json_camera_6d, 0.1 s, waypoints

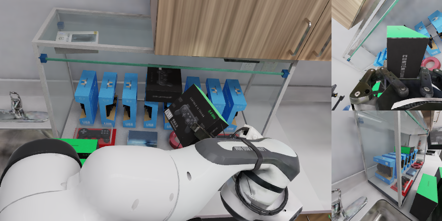R 107 61 797, -49 -51 71, 60 40 70, 60. Camera 923, 10 -70 -71
{"arm": {"position": [0.107, 0.061, 0.797], "rotation": [0.636, -0.764, -0.109, 0.597, 0.398, 0.696], "gripper": 0.060}}

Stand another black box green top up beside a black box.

{"arm": {"position": [0.066, 0.101, 0.766], "rotation": [0.439, -0.880, -0.181, 0.612, 0.146, 0.777], "gripper": 0.021}}
